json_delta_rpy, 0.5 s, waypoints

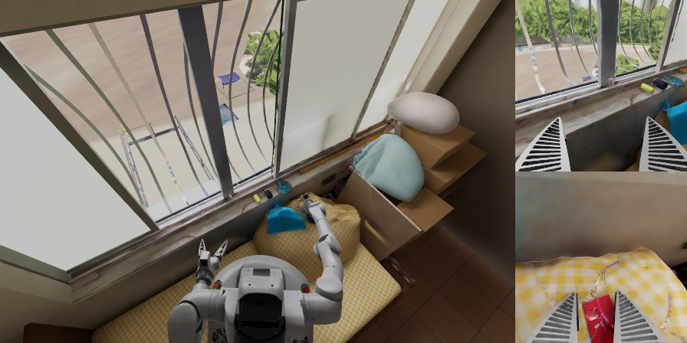R 735 -296 266, 55 8 -83, 36 -92 15, 54. L 336 258 536, 92 1 -38, 1 -100 1, 119. Camera -104 -6 1675, 64 3 -77, 4 -100 -1

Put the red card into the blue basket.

{"right": {"position": {"x": -3.4, "y": 0.7, "z": -3.4}, "rotation": {"roll": -0.1, "pitch": 0.3, "yaw": 0.0}, "grip": 0.39}}
